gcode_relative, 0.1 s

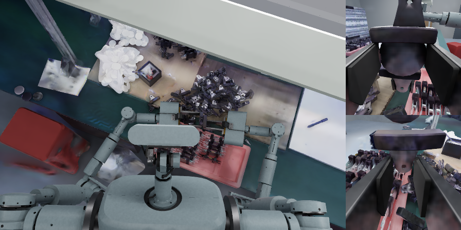R 420 -180 130, 18 95 -27, 98 -17 6, 23. L 420 -135 194, -1 -100 0, -100 1 -1, 50. Camera 44 -17 1339, 33 0 -94, 2 -100 1

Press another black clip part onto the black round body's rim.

T1 G91 G1 X3.5 Y6.1 Z0.6 A-0.3 B0.0 C-0.2 S18.2
T2 G91 G1 X0.0 Y0.0 Z0.0 A0.0 B0.0 C0.0 S8.7
